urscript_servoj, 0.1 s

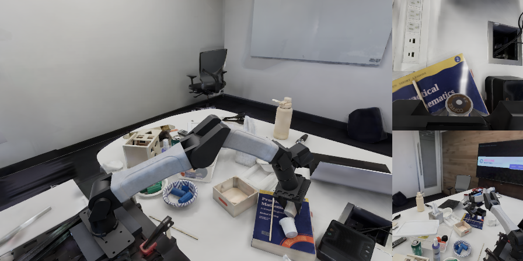R joints -30 162 133 -35 0 -31, 501 -315 77, 39 -23 -89, -2 -97 24, 43. Camera -105 -469 663, 63 63 -44, 69 -72 -4
servoj([-0.5224, 2.8220, 2.3237, -0.6028, -0.0044, -0.5482])
rq_move(107)

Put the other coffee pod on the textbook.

rq_move(65)
